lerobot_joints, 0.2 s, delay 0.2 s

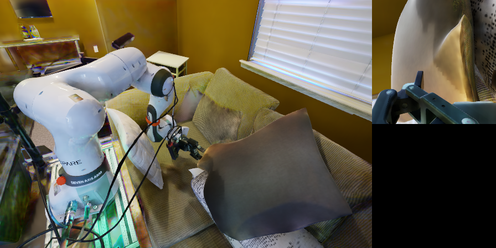R joints 32 83 8 -83 -80 80 92, 498 77 213, 36 -93 -2, 22 10 -97, 88. Camera 100 -475 919, 37 72 -59, 89 -46 0
{"j1.pos": 32.4, "j2.pos": 82.6, "j3.pos": 7.6, "j4.pos": -83.4, "j5.pos": -79.5, "j6.pos": 80.3, "j7.pos": 92.0, "grip.pos": 100}

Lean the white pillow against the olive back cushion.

{"j1.pos": 32.9, "j2.pos": 82.3, "j3.pos": 7.4, "j4.pos": -83.4, "j5.pos": -79.3, "j6.pos": 80.1, "j7.pos": 91.4, "grip.pos": 100}
